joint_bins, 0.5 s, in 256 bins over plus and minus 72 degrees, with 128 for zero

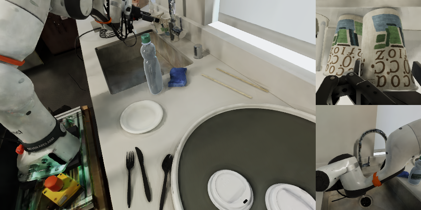R joints 38 56 22 -68 -95 115 108, 666 548 89, 87 -21 -44, 19 98 -8, 80. Camera 286 -498 442, 17 70 -69, 91 -39 -16

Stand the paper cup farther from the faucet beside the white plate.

131 118 130 118 133 121 138 231
